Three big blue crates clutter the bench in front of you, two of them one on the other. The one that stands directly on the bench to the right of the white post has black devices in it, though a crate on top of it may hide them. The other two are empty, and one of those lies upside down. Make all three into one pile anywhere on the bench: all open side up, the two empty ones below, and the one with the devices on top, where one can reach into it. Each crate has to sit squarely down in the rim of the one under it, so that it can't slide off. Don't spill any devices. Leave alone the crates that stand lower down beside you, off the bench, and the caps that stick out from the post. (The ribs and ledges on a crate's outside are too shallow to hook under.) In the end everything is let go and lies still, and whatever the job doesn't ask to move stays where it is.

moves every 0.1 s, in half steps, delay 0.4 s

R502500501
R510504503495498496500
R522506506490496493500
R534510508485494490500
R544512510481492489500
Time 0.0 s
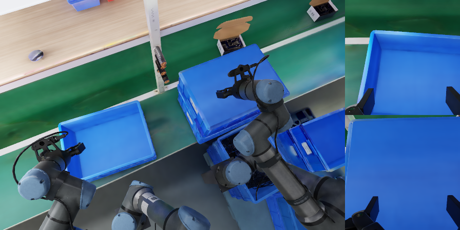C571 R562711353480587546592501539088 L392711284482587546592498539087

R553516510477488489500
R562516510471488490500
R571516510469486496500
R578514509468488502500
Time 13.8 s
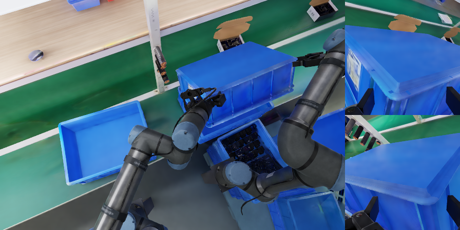C571 R630690375421559519556555562088 L540690336539559571584445499088

R487470518495500497500 L496472518494502495500
R488472516495500497500 L496474518495502496500
R488472516495500497500 L496472518495502496500
R488472516495498497500 L497474516495502497500
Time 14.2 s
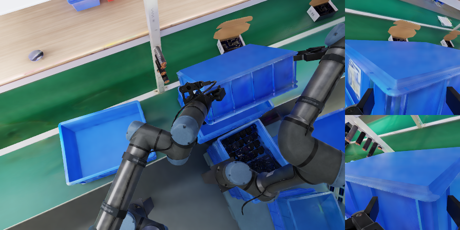C571 R629684379421558520557555562088 L538684341538559571584446499088

R488474514495498497500 L497474514495502497500
R491484509 L501484507
R494492504 L502490501
R496496500 L504496497
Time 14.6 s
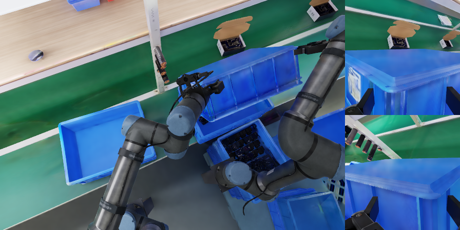C571 R627679382423561519558556559088 L536680344540560569583444501088

R496496500 L504496497
R496496498 L503496499
R495496497 L503496499
R495496497 L503496499
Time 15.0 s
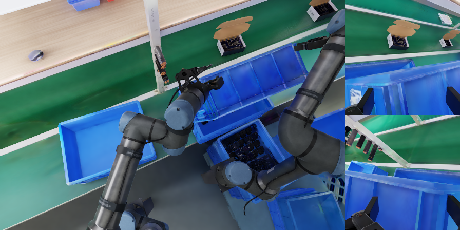C571 R627677384423562517558556559088 L536678346540562568583444502088

R496496498 L503496499
R496496498 L503496499
R496496498 L503496499
R496496498 L504496497
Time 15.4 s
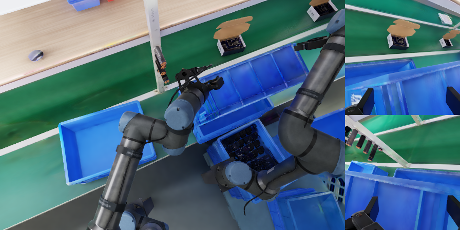C571 R627677384423562517558556559088 L536678346540562568583444502088

R496496498 L504496497
R491494509498500499500 L500492509496500498500
R486490520495500497500 L495488520495500497500
R482488527493500496500 L491486527493500496500
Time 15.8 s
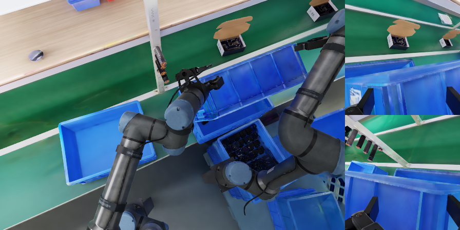C571 R627677384423562517558556559088 L536678346540562568583444502088

R481488526492500498500 L491488527493502496500
R483500525494500499500 L494498526493502496500
R484510523494498499500 L495508524
R485516522 L497516521497500496500
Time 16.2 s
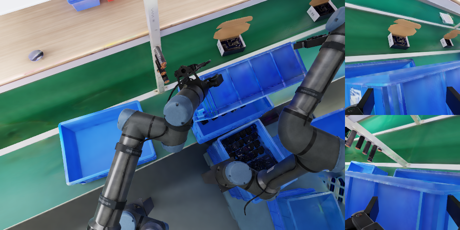C571 R626676386424563516559557557088 L535677348541563566582443504088

R486512515 L497510514
R484506519 L496508518
R482502523 L494506522
R481502529 L492506530
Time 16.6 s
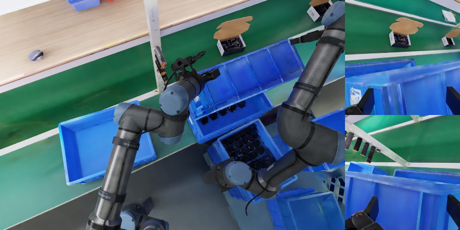C571 R624677391425564513560559555088 L533677353542565564581442506088

R481502529 L493502528
R481502529 L492502530
R481502529 L493502528
R485500517 L496500518
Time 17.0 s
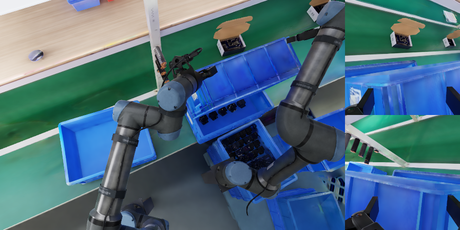C571 R622679395425565513560559555088 L531680357542565563581442507088

R485500517 L496500518
R483502521 L494500522
R481504529498500499500 L492502530
R481504529 L493502528
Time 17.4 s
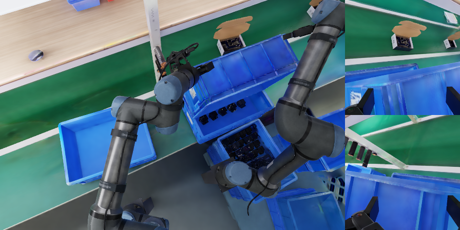C571 R620681400425565512560559555088 L529681362542565563581442507088

R481504529 L493502528
R481504529 L493502528
R486500520 L496500518
R486500520 L496500518
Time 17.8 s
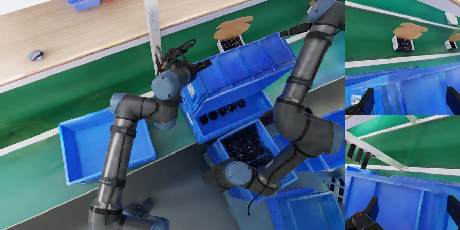C571 R618682404425565512560559554088 L527682366542565563581442507088

R483502521502500501500 L495502520
R481504529504500502500 L492504530
R482504527 L492504530504502502500
R482504527 L492504530
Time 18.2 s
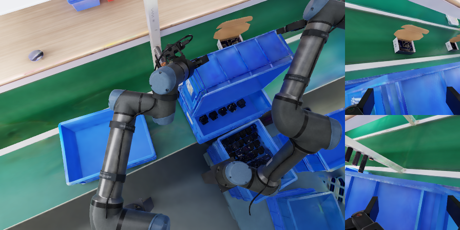C571 R616683409425565512560559554088 L525683371542565563581441507088

R484502519 L496502518
R493498510 L496496505
R502494505 L494492495
R510488507 L487488491
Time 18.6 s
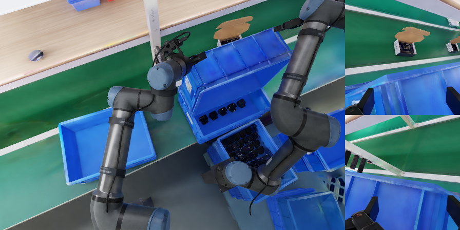C571 R614684414425565513560559555088 L523685375542565564581442506088

R518486509 L480486490
R521492494502500501500 L489492481
R516500481 L502496472
R513502469504500502500 L511500468502500501500
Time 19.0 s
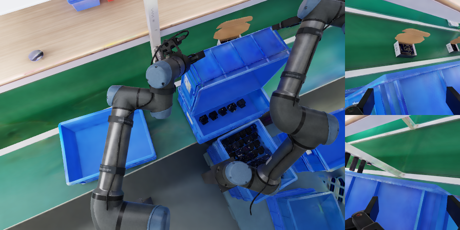C571 R613684416425564513560559555088 L522685377542564564581442505088

R511496468 L513498469
R513496469 L513500469504500500500
R513496469503498499500 L513500469
R511498472 L511500472
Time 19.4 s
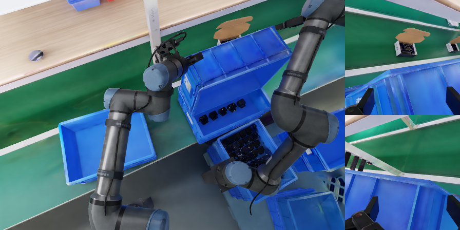C571 R617684415424564513559559555088 L521684373542564564581442505088

R511498472 L509498473
R511498472502500501500 L510498471502500501500
R513498469 L511500468
R512498466504500502500 L513500469504500502500
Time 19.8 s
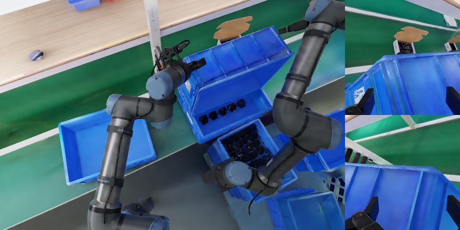C571 R619684409424563514559558556088 L523684368542563565581442504088

R512498466 L513500469
R511496468 L513500469
R511496474503500499500 L511500472
R511498472 L510500471502500501500
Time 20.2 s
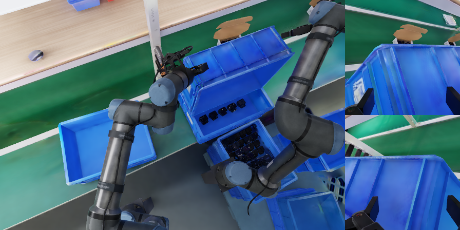C571 R621684405423563514558558557088 L525684363542563566582442504088

R512498470504500500500 L510498471
R511498468 L511500468504500502500
R511498468 L513500469
R513498469 L513500469
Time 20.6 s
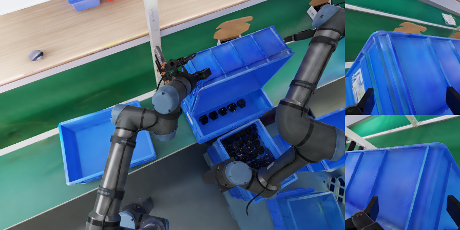C571 R623685399423562515558558558088 L527685358541563566582443503088

R513500469502500501500 L513498469
R511498472 L511498474502500501500
R510498471 L509500473
R510498471503500499500 L510500471504500502500
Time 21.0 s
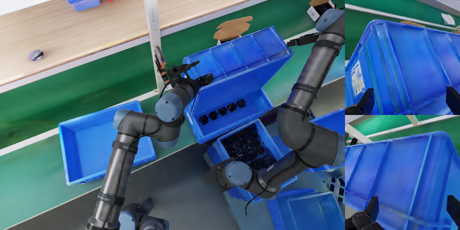C571 R626685394423562516558557558088 L529685352541562567582443502088

R511500468 L511500468
R513498469504500500500 L513500469
R514498467 L513500469
R513498469 L513500469502500501500
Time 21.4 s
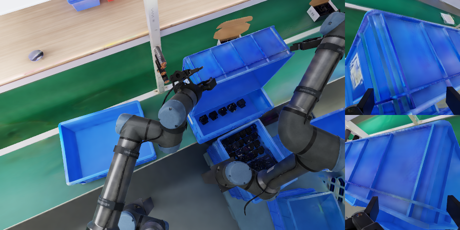C571 R628685389423561517558557559088 L531685348540562568583444502088

R509498473 L509500473
R511502474503500499500 L509502473504500502500
R511504472 L510504471
R513506469505502498500 L511506468503498504500
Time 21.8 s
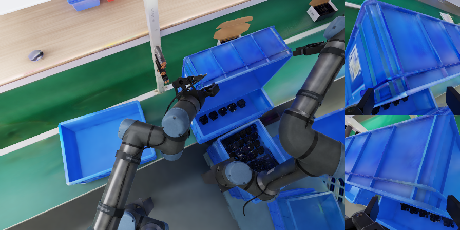C571 R631686384423561518558556560088 L534686342540561568583444501088

R509502478 L507504477
R508510479506504496500 L505512480500496504500
R508516484505504494500 L504518482499496506500
R509520482505506494500 L505522480500494509500
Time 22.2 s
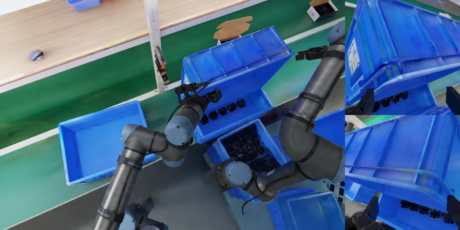C571 R633687379423561519558555560088 L535686337539560569583445501088

R505520489506506492492 L502524487499494511492
R505526494507508490492 L499528493497492512492
R504528497508508488493 L497532496496492513493
R502520496504506491500 L499524497497494510500
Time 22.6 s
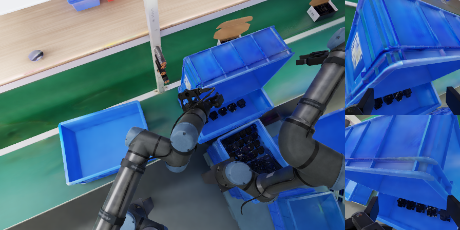C571 R635689376425562522560552560088 L537689334535562570585448503088

R500520500505506489494 L498522499497494510494
R499524502505508489493 L496528500497492512493
R500530504508508488493 L495534502496490513494
R500530504508508488500 L495532502496492513500
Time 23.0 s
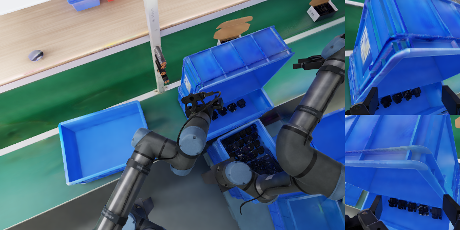C571 R636694375429565528566546559080 L536694332527565571589454508080

R500528504508508488500 L496532505497492512500
R497520501504506491500 L496522503497494510500
R499520502504506491493 L496522503497494510493
R498524504505508489493 L496526500497492512493
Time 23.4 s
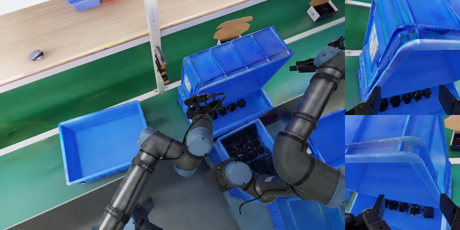C571 R636699376435568534572539557073 L536699332519568571591461513073

R500530504509510487494 L495532502496490513493
R500530504508508488500 L495532502497490512500
R500528504508508488500 L495532502497492512500
R498520504504506491500 L497522501497494510500
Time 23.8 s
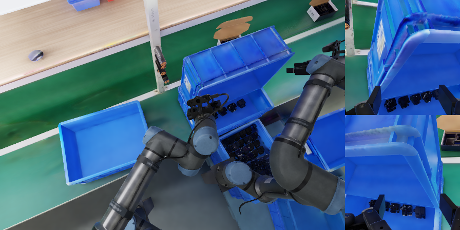C571 R636704376441571539577533555070 L535704333511571570593468518070

R498520504505506489493 L497526501497494512493
R500522504505506489493 L496526503497494512493
R500528504507508490493 L495530502497492512494
R500524504507508490500 L495526502497492510500
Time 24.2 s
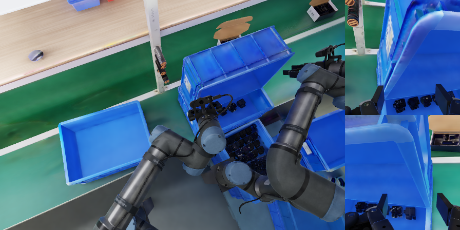C571 R637710377449573546582524552066 L534710333501573569594476524066

R498522504506506492500 L497522501497492510500
R499518502504506491500 L497520501497494510500
R499514502504504493500 L499516502496496507500
R499512502504504493493 L497516501497496505493
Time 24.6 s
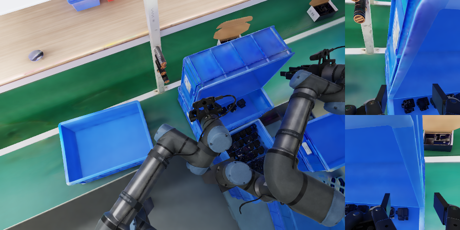C571 R637715378456574551586518549059 L533715333493574567594483528059

R499512502505504494494 L497514501497496505493
R499512502504504493494 L497514501499496506494
R499512502503504495500 L499514502499496506500
R499510502503502495500 L499512502499496506500
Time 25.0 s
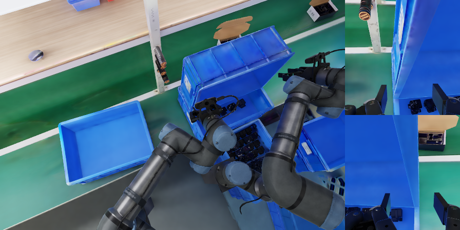C571 R637719379462575554588512546059 L532718334487575565594489532059

R499508502 L499510502497496505500
R499506502502502496500 L497508501
R499506502502502496500 L500508500498498504500
R497506501502502496500 L498508499
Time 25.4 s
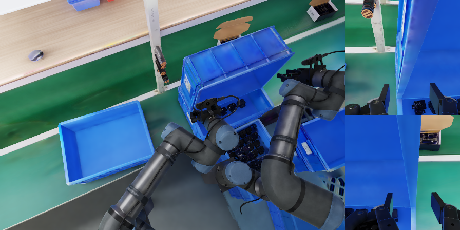C571 R637721379466575557590508544053 L532721334482574564593492535053

R497504501504502497500 L500508500
R497504501 L497506501499498502500
R500504500502502496500 L497506501
R500502500 L497508501498498504500
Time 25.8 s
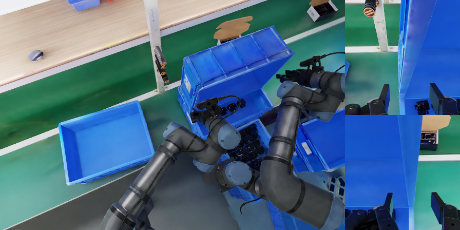C571 R638723380468575558590506543053 L532723334479575563593495536053

R499502502 L500504500
R497502501503502499500 L500506500500498504500
R497504501
R498506499502502496500 L500506500
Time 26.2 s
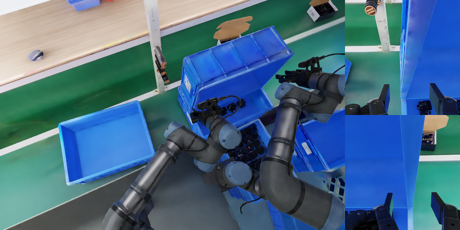C571 R638724380470575559591504542053 L531724334478575563593496537053

R499504502 L500504500499498502500
L500506500
R499502502502502496500 L500506500
R499504502 L499504502499500502500
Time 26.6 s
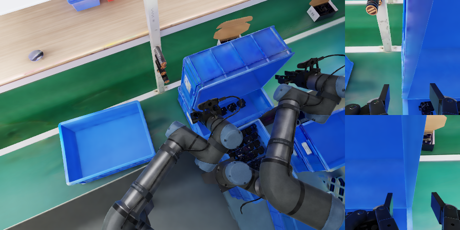C571 R638725380471574560591503540053 L531725334476574562592498538053

L500504500
hold
hold
hold
